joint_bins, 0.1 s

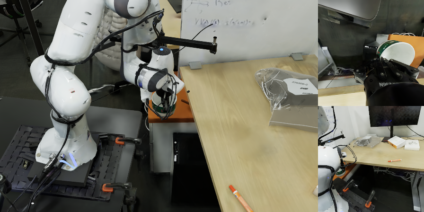R joints 45 30 -1 -146 -15 182 46, 332 -297 -47, 7 -4 -100, 98 21 6, 6. Camera -683 -379 1001, 70 8 -71, 11 -99 0

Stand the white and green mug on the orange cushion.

128 135 128 133 127 131 126 1
